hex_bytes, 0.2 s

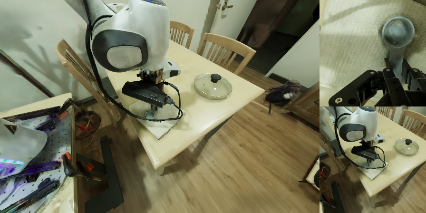R -23 368 292, -1 100 2, -92 -2 40, 19. Camera 405, 0 78 62, 100 0 0

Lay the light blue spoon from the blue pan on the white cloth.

7FD7F97FB8078047FCFFE
